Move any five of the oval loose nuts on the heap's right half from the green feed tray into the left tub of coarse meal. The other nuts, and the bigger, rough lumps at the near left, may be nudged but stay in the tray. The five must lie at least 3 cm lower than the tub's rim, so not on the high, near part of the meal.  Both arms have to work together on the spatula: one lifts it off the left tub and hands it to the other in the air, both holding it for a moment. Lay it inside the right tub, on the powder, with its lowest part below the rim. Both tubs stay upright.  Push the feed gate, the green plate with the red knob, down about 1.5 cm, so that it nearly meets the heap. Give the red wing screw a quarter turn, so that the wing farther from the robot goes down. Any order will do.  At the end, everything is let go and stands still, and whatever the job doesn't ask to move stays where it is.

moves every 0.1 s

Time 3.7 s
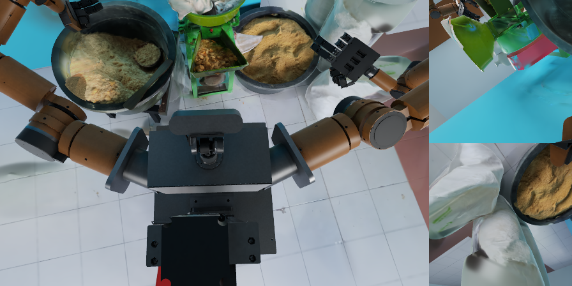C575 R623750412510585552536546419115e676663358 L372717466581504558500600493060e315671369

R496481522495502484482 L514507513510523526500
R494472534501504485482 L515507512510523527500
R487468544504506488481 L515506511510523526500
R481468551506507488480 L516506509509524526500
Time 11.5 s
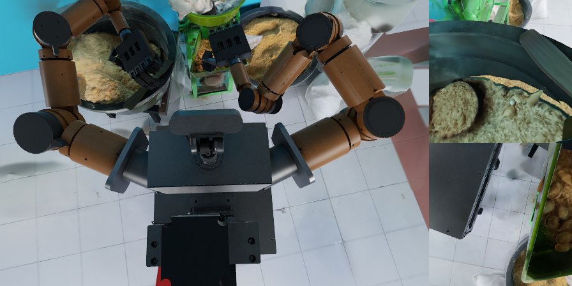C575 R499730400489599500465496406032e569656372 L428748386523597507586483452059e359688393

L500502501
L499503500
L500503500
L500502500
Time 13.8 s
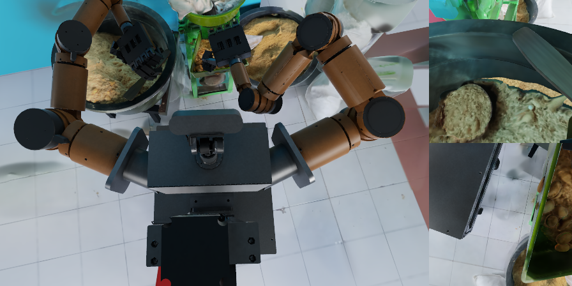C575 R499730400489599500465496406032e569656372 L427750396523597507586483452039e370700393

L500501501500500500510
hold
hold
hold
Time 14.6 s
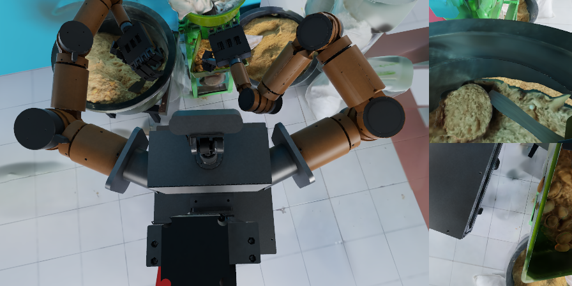C575 R499730400489599500465496406032e569656372 L427750396523597507586483452052e370701393

hold
hold
hold
hold
L494500501499496502500
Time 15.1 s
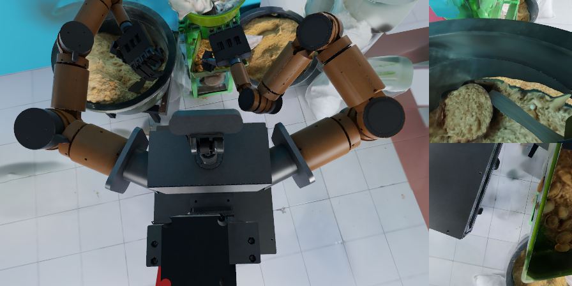C575 R499730400489599500465496406032e569656372 L427751397523597507586483452054e371701393

L488500502498491503500
L482501505497486506507
L479503508496483508507
L485510515496482508500
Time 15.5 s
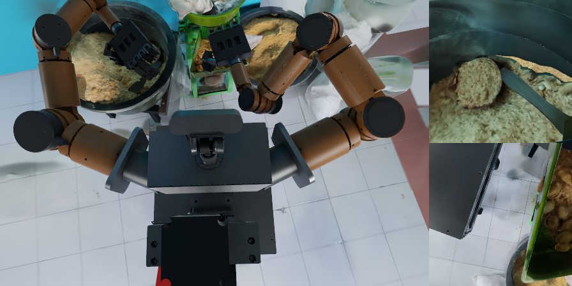C575 R499730400489599500465496406032e569656372 L420752399511599505596490475061e354693392

L492516520495481508500
L495518521495481508500
L495519522496482508500
L496520521496484508500
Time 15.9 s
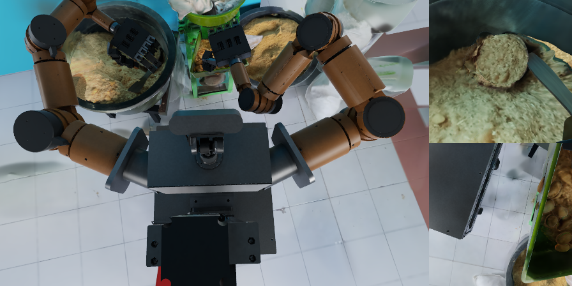C575 R499730400489599500465496406032e569656372 L417760409498600499600502504061e348694391

L497521519496485507500
L500522514498491504500
L503522510499496502500
L504519507
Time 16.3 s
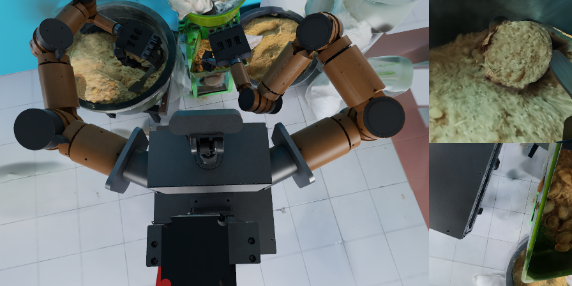C575 R499730400489599500465496406032e569656372 L418770415493600495598508516061e349699391

L504516504
L502508502
L500502500
hold
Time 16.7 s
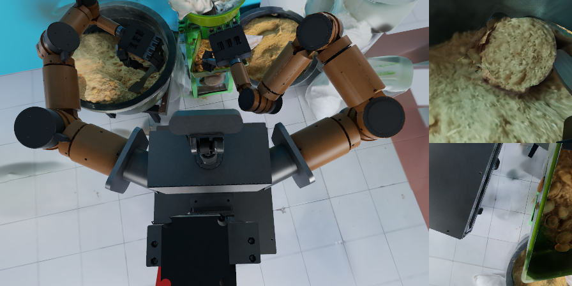C575 R499730400489599500465496406032e569656372 L418773416492600495598508516061e351703391

hold
L500501500
L500502500
L500502499
L501502499
L501502499
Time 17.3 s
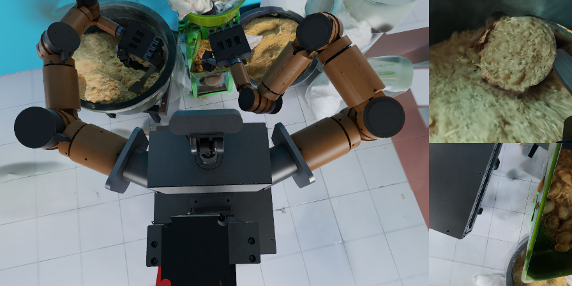C575 R499730400489599500465496406032e569656372 L419774415492600495598508516061e351704391

L500503499
hold
L500502500
L500502500
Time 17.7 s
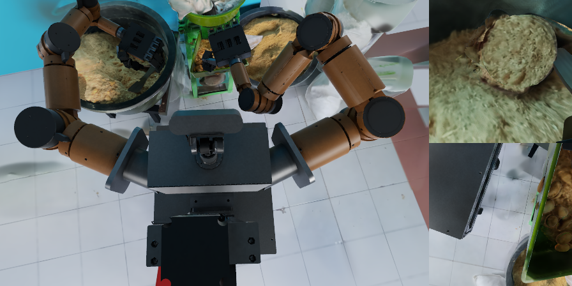C575 R499730400489599500465496406032e569656372 L419774415492600495598508516061e351704391

L500502499
L500502499
L500503500
L500503500
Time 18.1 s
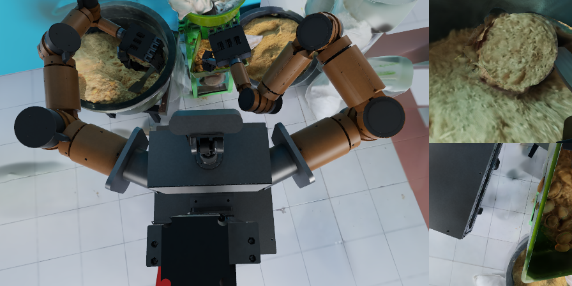C575 R499730400489599500465496406032e569656372 L419775415493600495598508516061e352705391

L500502499
hold
L500502500
L500503500
